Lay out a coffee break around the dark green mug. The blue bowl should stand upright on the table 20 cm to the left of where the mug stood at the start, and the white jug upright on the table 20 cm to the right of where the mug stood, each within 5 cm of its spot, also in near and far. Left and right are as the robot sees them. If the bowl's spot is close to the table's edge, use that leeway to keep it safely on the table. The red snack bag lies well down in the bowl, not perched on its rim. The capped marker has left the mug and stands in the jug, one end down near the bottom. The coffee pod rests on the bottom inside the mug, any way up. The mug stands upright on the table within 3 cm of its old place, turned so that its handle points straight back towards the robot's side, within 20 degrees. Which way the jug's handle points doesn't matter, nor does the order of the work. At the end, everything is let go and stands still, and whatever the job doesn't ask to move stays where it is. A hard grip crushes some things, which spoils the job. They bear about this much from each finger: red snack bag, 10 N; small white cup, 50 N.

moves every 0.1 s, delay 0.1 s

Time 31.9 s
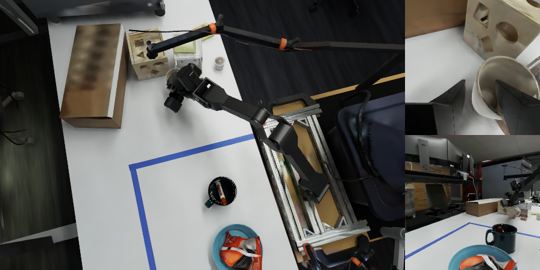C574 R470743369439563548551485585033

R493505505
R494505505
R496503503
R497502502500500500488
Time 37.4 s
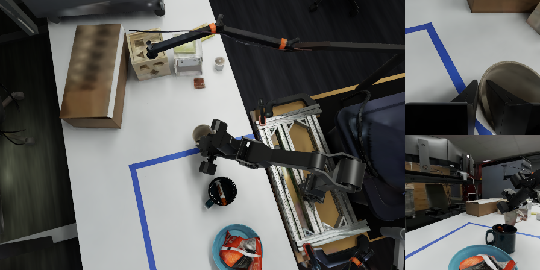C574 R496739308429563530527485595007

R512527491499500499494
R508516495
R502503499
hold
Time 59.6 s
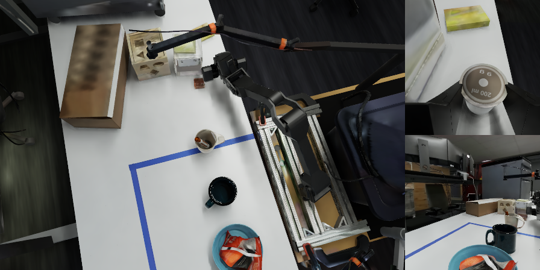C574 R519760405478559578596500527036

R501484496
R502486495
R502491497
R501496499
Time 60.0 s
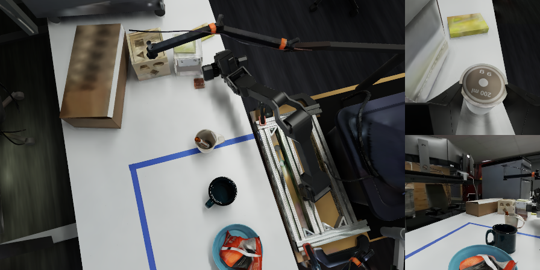C574 R519755403478559578596500528036

hold
hold
hold
hold
R500498500
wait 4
R497499496499499499500
R489493484498496498500
R480487466495493497500
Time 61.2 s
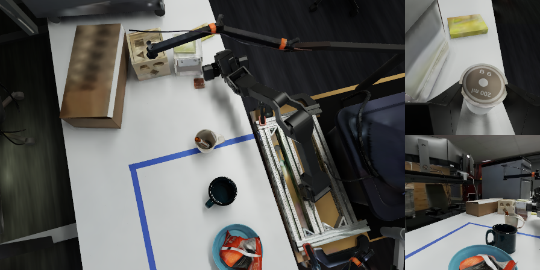C574 R519754401478560577596499528036

R474481448493490496500
R472478432491487494500
R475477419490485492500
R482476409489484491500
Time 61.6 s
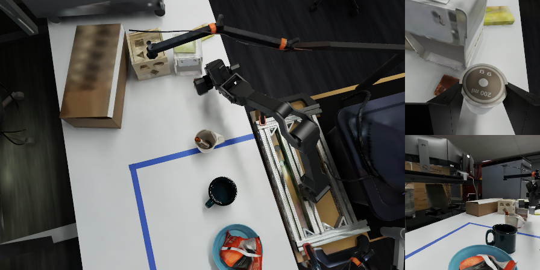C574 R509745379472569567591496542036

R491476403489483491500
R502478404489483490500
R512481408490484489500
R520484416491485489500
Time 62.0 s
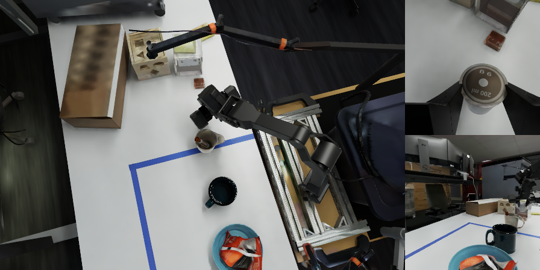C574 R506735342468581549577493563036

R525488427493486490500
R526492441494489492500
R522495457496492494500
R514497475497495496500
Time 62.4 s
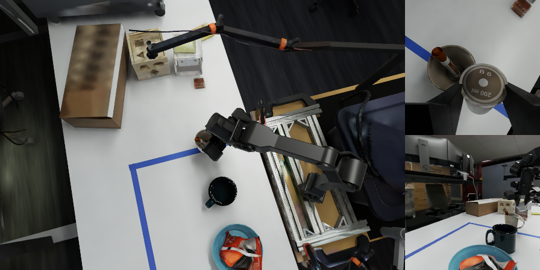C574 R516729315471589535564491576036

R506499490499498498500
R501500498
hold
hold
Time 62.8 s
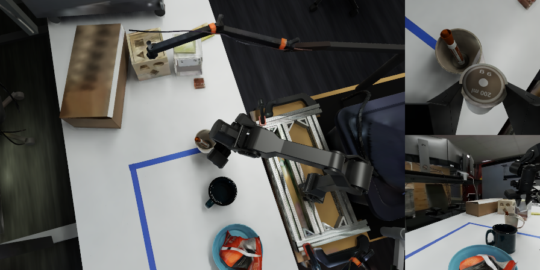C574 R518728310472590533562490578036

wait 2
R497504487498494497500
R491513453493480488500
R490521416488464479500
R498521396485456474500
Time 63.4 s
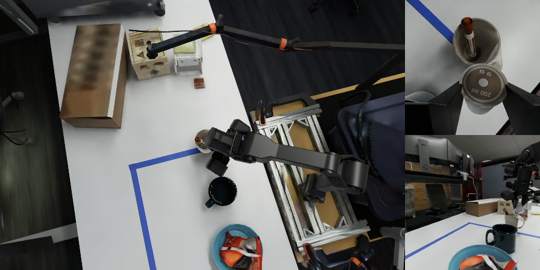C574 R516731299477595523546490588036

R510517403486459475500
R512509435491473483500
R507504473496489492500
R501501495
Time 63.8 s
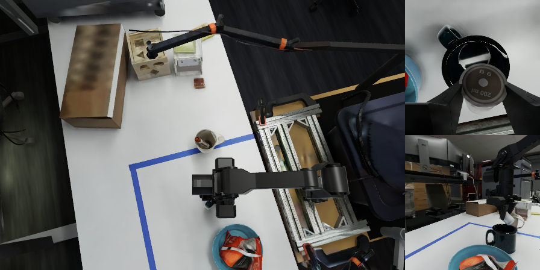C574 R519736267500600501499499600036

hold
hold
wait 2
R499506500
R497522500
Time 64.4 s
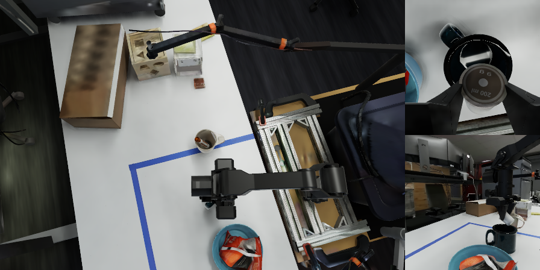C574 R519737266501600500499500600036

R497540500
R499550500
R502546500
R502532500
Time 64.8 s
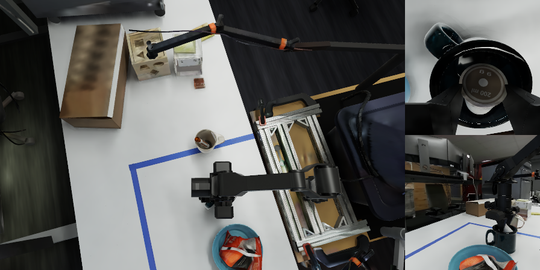C574 R518752266501600500499500600036

R501513500
R500502500
hold
hold
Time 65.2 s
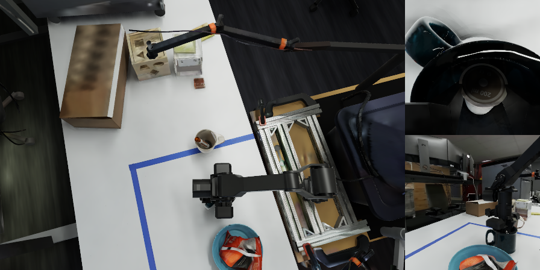C574 R519758266501600500499500600036

hold
R500501500500500500514
R500501500500500500513
R500500500500500500507
hold
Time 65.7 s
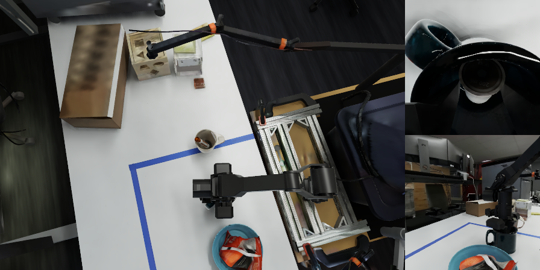C574 R519758266501600500499500600046

hold
hold
R500494500
R500488500
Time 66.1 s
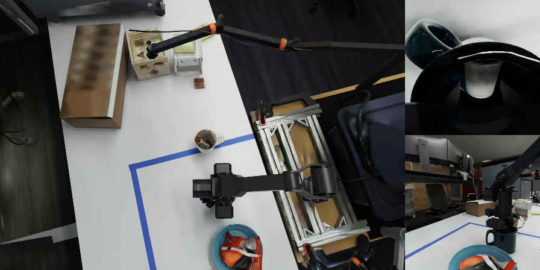C574 R519757266501600500499500600046

R499484500
R500484500
R500485500
R500485500
